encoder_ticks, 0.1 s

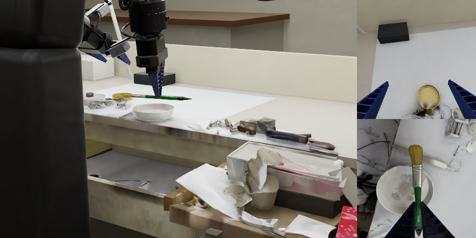R joints -79 -31 88 -99 -62 72 -110, 325 -28 56, 9 4 -99, 91 39 10, 12. L joints 4 7 0 -119 13 52 95, 440 212 109, 81 -13 -57, -14 -99 2, 103. Camera -790 -913 335, 78 58 -23, 59 -81 -1
1152,1695,3044,920,1348,2872,794,12,2092,2130,2047,690,2193,2645,3134,103

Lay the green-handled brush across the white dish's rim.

1156,1692,3049,903,1359,2875,810,5,2092,2130,2047,690,2193,2645,3134,103
